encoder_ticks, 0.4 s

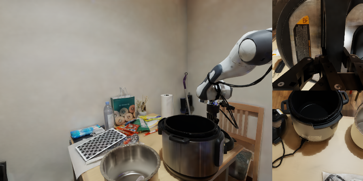R joints -31 48 -8 -85 11 135 -90, 576 -435 98, 4 0 -100, -73 68 -3, 30. Camera 150 453 515, 82 -55 -15, -57 -82 -6
1696,2598,1960,1076,2175,3586,1028,30

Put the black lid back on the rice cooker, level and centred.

1703,2512,1950,1078,2162,3498,1033,0
